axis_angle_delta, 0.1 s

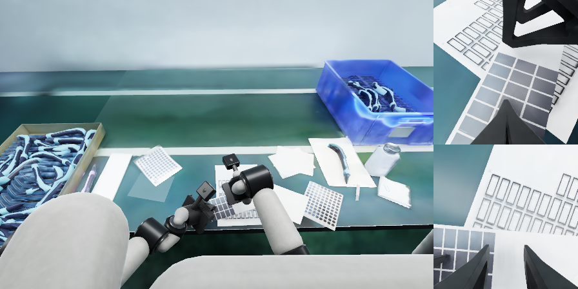R 465 6 40, 44 17 -88, 38 -93 1, 34. L 423 77 13, 53 -62 -58, -77 -64 -2, 0. Base. Camera 63 62 653, 72 0 -70, 0 -100 -1

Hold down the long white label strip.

right position: -0.2 0.5 -0.2; rotation: 0.70 -0.69 0.18 0.1; gripper: 3.4
left position: -0.2 0.1 -0.4; rotation: 0.30 0.88 -0.37 1.1
base: 0.0 0.0 0.0
